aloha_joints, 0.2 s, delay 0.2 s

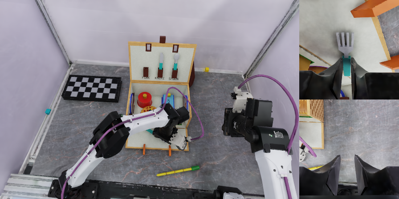R joints -1 59 66 -57 -3 -4, 249 -299 238, 64 5 -76, 8 -100 1, 29. L joints -55 136 111 -67 -1 63, 280 -35 26, -1 1 -100, -89 46 1, 14. Camera -83 -12 884, 55 3 -83, 8 -100 2
[-0.958, 2.369, 1.944, -1.162, -0.012, 1.099, 0.16, -0.024, 1.030, 1.150, -0.994, -0.060, -0.075, 0.33]

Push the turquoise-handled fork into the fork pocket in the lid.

[-0.877, 2.178, 1.917, -1.075, -0.012, 0.929, 0.00, -0.024, 1.030, 1.150, -0.995, -0.060, -0.075, 0.34]
